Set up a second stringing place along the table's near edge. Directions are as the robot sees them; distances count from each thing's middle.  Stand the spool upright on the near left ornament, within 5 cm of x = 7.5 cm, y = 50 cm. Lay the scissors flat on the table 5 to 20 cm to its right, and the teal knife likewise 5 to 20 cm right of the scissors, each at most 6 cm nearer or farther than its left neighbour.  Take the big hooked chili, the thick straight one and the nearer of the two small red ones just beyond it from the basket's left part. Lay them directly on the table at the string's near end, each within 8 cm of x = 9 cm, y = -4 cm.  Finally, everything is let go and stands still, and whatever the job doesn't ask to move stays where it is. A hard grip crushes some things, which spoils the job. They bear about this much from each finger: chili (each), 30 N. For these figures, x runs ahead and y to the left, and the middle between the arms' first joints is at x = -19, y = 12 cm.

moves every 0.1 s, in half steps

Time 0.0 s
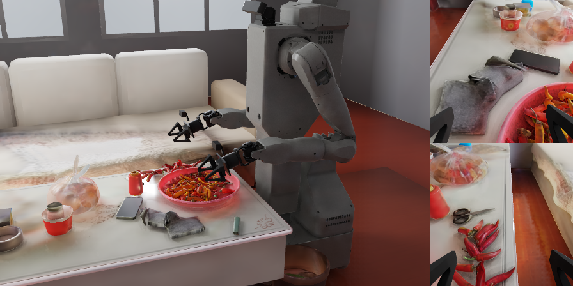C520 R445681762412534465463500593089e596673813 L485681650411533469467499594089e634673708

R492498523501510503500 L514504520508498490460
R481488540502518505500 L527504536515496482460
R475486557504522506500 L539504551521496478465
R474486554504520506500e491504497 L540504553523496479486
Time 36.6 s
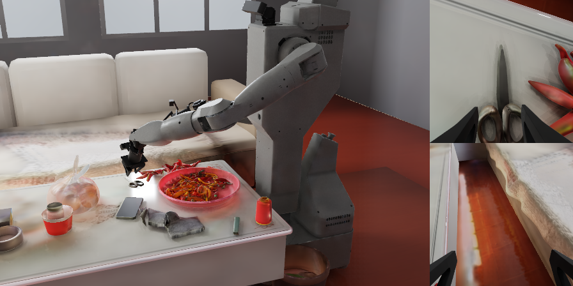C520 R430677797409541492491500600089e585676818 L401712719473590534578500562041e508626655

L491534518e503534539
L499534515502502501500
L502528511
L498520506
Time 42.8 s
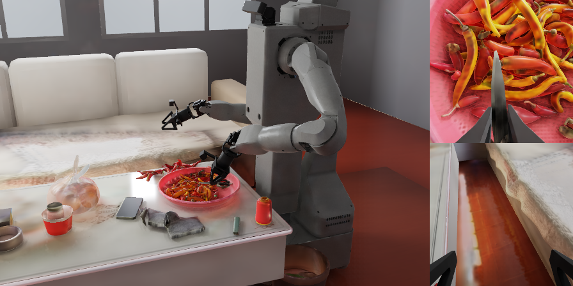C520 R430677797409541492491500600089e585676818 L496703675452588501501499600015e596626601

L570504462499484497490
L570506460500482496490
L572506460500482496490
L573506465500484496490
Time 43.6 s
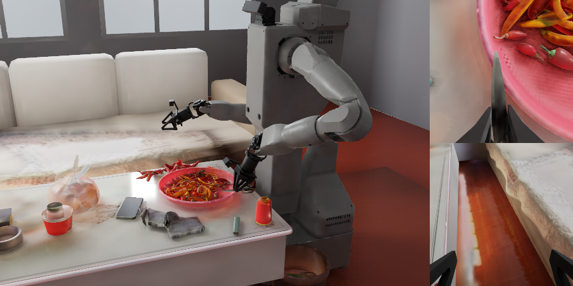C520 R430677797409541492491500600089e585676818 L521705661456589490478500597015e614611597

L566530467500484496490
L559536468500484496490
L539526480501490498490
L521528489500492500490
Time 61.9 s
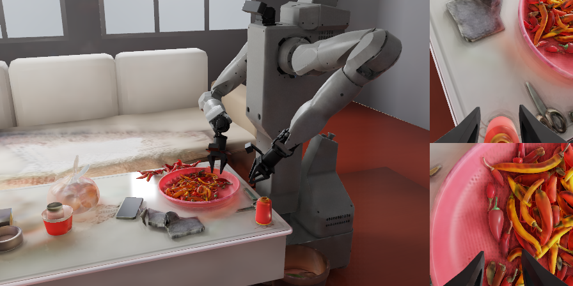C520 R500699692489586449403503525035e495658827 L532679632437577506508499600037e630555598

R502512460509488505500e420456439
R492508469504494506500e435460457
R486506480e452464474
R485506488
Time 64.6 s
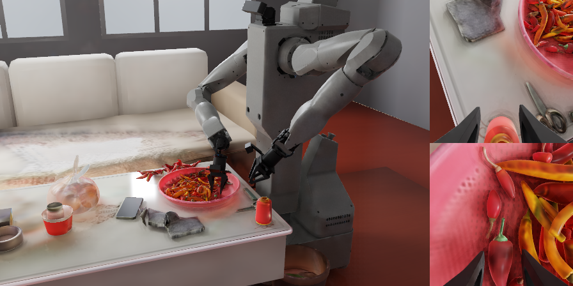C520 R500717681489587452402499521035e481650811 L532679632437577506508499600037e630555598

R502514494
R501512496
R503506499
hold
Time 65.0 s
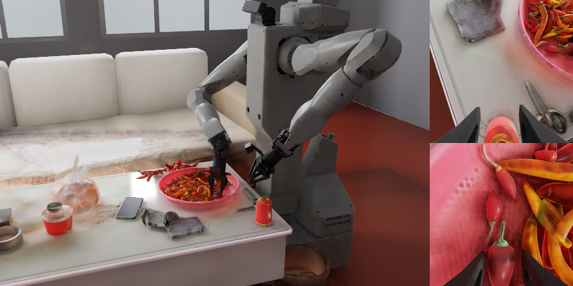C520 R500719681489587452402499521035e481651810 L532679632437577506508499600037e630555598

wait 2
R502500501498498499495
R502500501500498500495
R499500502500500500492
R498498499500500500492
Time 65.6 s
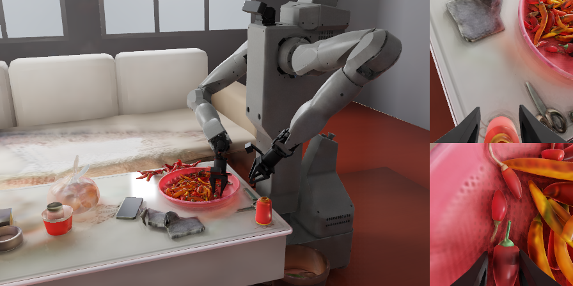C520 R501719680490587451402500520026e481651810 L532679632437577506508499600037e630555598

R497500501500500500492
R498498499500500500492
R498500499500500500492
R500500500500500500492
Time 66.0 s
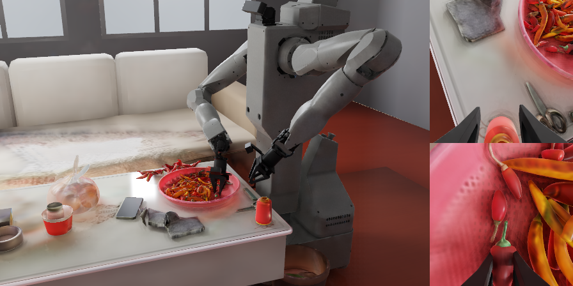C520 R501719680490587451402500520017e481651810 L532679632437577506508499600037e630555598

R500500500500500500493
R500500500500500500494
R500500500500500500495
R500500500500500500495
R500480504500500500506
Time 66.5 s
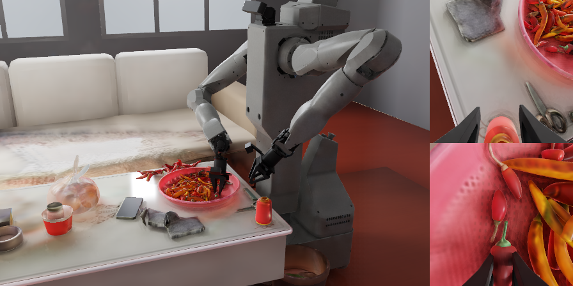C520 R501719681490587451402500520016e481651811 L532679632437577506508499600037e630555598

R502458507
R500440517
R494436528498500499500
R493462525
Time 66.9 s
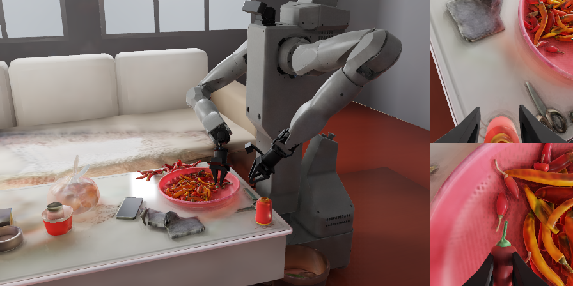C520 R501708683491586450402502520016e480649814 L532679632437577506508499600037e630555598

R494488515
R496502505
hold
hold
R499486525501500498500
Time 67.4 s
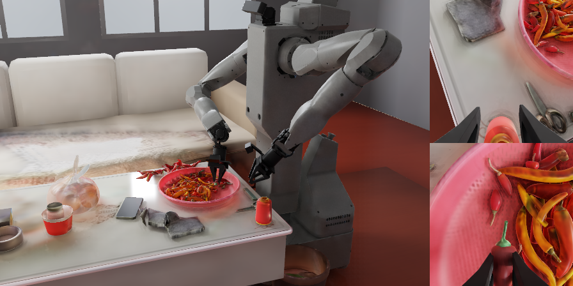C520 R500707685491586450402501520016e479647817 L532679632437577506508499600037e630555598

R497472550500500496500
R491470571500502496500
R477480579499504497500
R482488579499504497500
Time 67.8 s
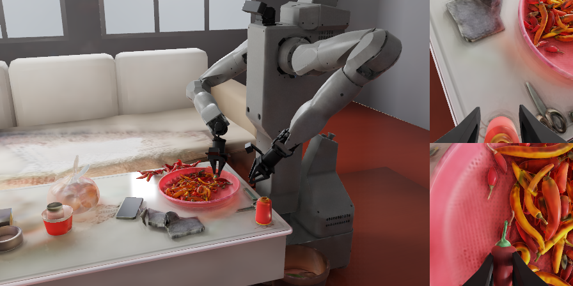C520 R500703697493586450402504521016e479643829 L532679632437577506508499600037e630555598

R482492577499504497500
R487494576499504497500
R484498577499506497500
R484500579499508497500
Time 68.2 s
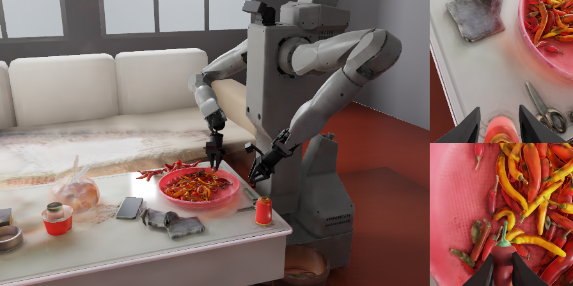C520 R498702709494586449403506523016e481637842 L532679632437577506508499600037e630555598

R484500579501508498500
R486500578500510500500
R489500577500510500500e544476578
R491500578500510500500e550476578
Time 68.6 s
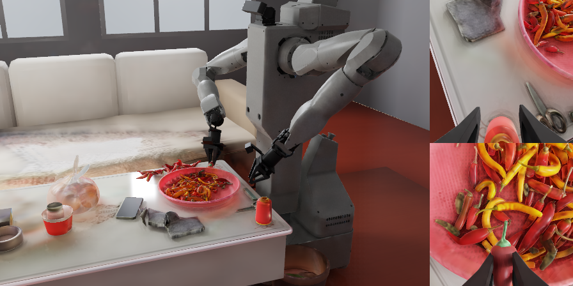C520 R494701725490586449405506530016e487630857 L532679632437577506508499600037e630555598

R493504583501512498500
R497506584503514499500
R490500579502514501500
R489500577501516503500
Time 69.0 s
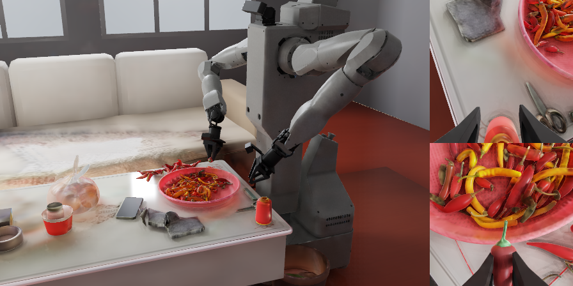C520 R493702738487586451407507536016e494624868 L532679632437577506508499600038e630555598

R486500578501516503500e550460561
R487502581501518503500e551462559
R493508583503520503500
R499518585504520501500
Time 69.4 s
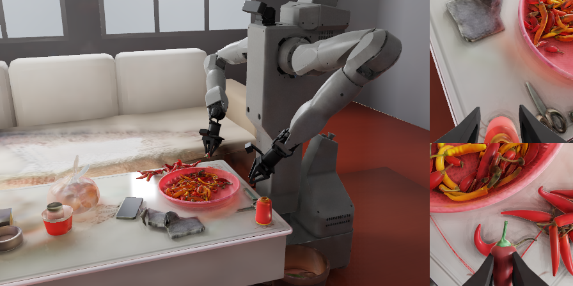C520 R490702753479586453412505547016e502616879 L532679632437577506508499600038e630555598

R493520578503520503500
R489530571503520503500
R491538560505518504500
R496530539504512501500
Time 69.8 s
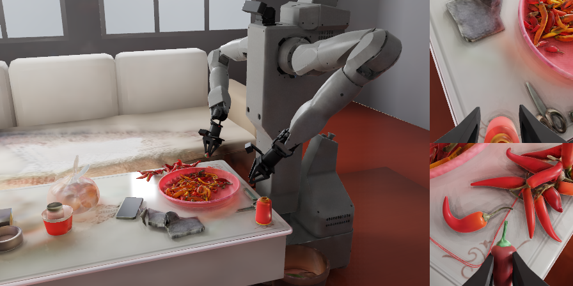C520 R489708767472587459419502559016e508610885 L532679632437577506508499600038e630555598

R498530523501508503500
R498532512501508503500
R499534508501508503500
R500530506502506501500
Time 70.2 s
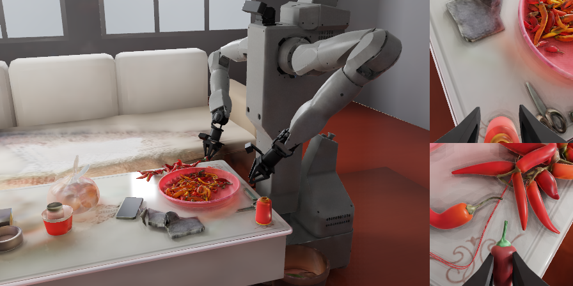C520 R488713770468587461422500563016e508612885 L532679632437577506508499600038e630555598

R501518503
R497514501
R497514501
R500516500
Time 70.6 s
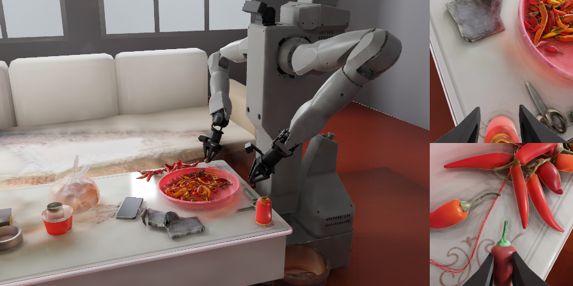C520 R488716770468587462423499564016e508614884 L532679632437577506508499600038e630555598

R500516500e509514499
R501516498e509514499
R506518502
R510512502
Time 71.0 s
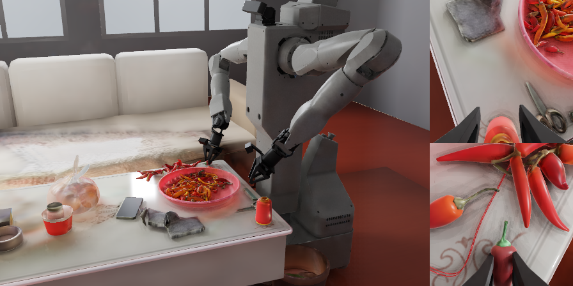C520 R488719771467587463423499564016e509616883 L532679632437577506508499600038e630555598

hold
hold
hold
R498500499498500499518
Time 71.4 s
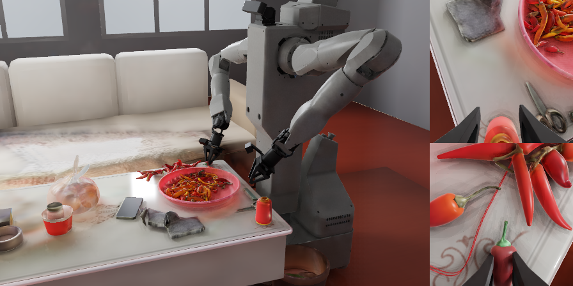C520 R489720771468587463423499564016e509616883 L532679632437577506508499600038e630555598

R498500499498500499518
R497500501500502500512
hold
hold
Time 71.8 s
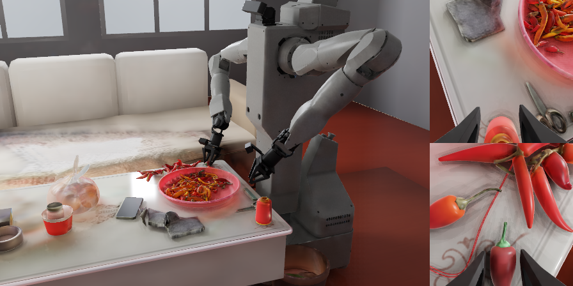C520 R488720770468587462423500564033e509616883 L532679632437577506508499600038e630555598

hold
R506480507
R510460512
R516440510500496500500
R516434508501492503500
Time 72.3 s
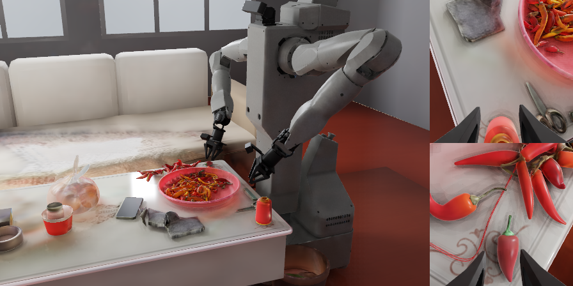C520 R491714771469587461423501564033e510612886 L532679632437577506508499600038e630555598

R516440480501490503500
R511448457499490502500
R509462435498490499500
R511472423498488499500
